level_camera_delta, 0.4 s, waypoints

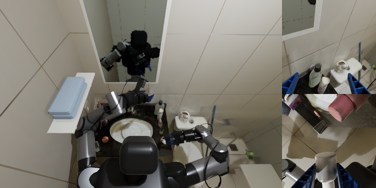R 200 972 356, -96 27 -7, 25 68 -69, 29. L 59 624 539, 63 40 66, 76 -17 -62, 69. Camera 1114, 1 76 65, 100 -1 0

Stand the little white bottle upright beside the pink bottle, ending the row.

R509523484460532510471 L500500500500500500501
